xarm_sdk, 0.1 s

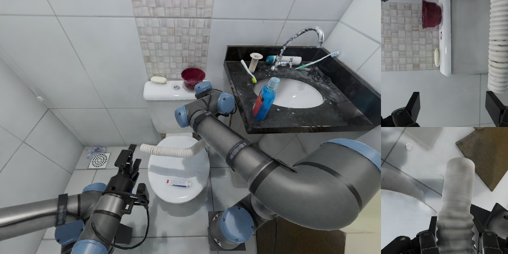R 370 -264 609, -31 -28 -91, -75 -51 41, 41. L 206 73 789, 98 -12 -17, -17 -1 -99, 78. Camera -76 -115 1300, 62 -2 -78, -1 -100 2
right.set_servo_cartesian([369.5, -264.2, 609.4, 155.5, -3.0, -54.5])
right.set_gripper_position(401)
left.set_servo_cartesian([205.6, 72.7, 788.5, -99.7, -1.5, -96.7])
left.set_gripper_position(754)

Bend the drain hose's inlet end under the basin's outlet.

right.set_servo_cartesian([382.4, -263.8, 634.5, 154.3, 2.5, -47.5])
right.set_gripper_position(16)
left.set_servo_cartesian([197.1, 6.6, 762.9, -99.8, -1.8, -103.5])
left.set_gripper_position(749)
